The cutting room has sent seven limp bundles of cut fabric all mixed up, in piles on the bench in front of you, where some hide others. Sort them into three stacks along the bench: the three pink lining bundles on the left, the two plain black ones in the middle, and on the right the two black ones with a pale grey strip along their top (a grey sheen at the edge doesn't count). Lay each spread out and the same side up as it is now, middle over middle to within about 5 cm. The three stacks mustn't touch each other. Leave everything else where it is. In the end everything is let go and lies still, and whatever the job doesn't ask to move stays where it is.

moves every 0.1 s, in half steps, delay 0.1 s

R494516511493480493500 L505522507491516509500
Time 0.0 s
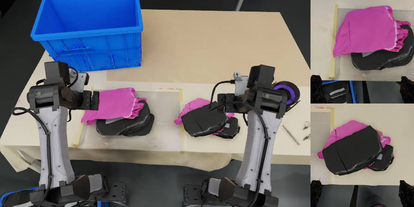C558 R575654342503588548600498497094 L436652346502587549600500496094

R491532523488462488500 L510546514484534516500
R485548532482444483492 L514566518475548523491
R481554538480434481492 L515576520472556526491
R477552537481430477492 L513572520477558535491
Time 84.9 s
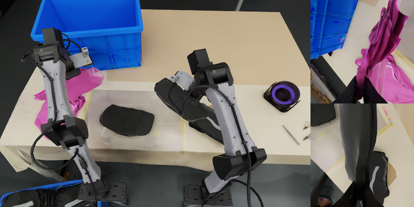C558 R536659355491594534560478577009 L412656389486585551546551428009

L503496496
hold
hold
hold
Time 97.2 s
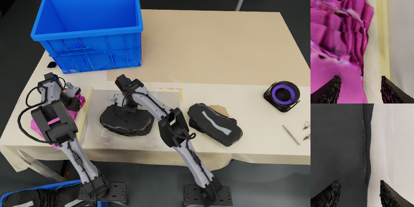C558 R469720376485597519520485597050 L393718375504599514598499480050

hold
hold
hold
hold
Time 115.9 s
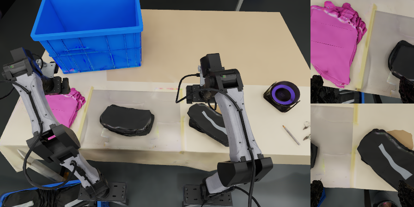C558 R549662355499593537600500502092 L399664365496592538599499512091

hold
hold
hold
hold
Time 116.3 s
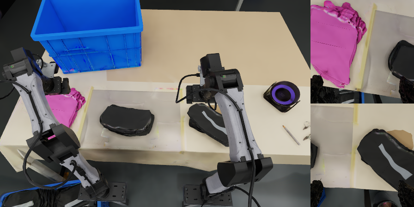C558 R549662355499593537600500502092 L399664365496593538599499512091

done
